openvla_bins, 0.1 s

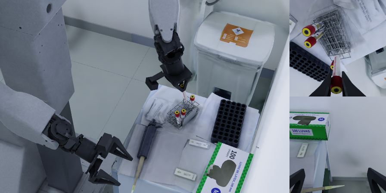R -63 212 1291, 86 50 6, -36 71 -61, 89. L 122 -30 1503, 26 63 73, -43 -60 67, 15. Base. Camera 1248, 0 -66 -75

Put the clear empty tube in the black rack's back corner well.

128 128 128 128 128 128 254 132 121 117 126 124 129 27 128 128 128
